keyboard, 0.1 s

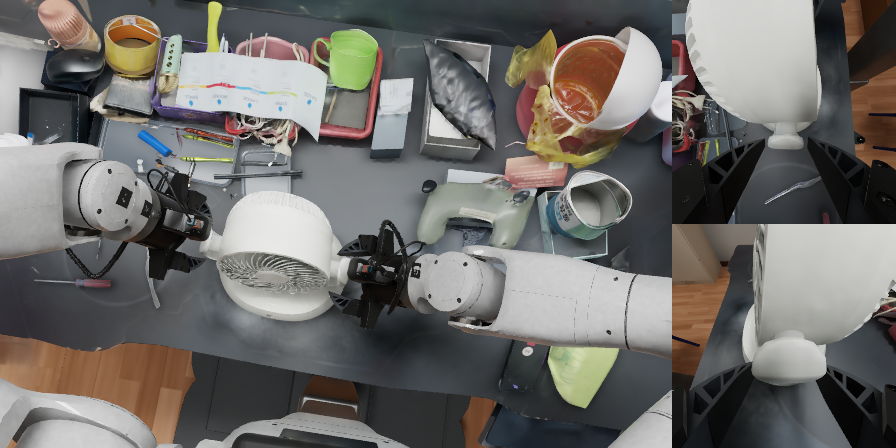R 11 951 93, -66 73 15, 22 0 98, 62. L -203 891 140, 31 95 -6, -18 0 -98, 61. Camera 1038, 0 98 18, 100 0 0

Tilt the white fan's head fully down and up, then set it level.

R> a1 f1 x1 L> r4 w1
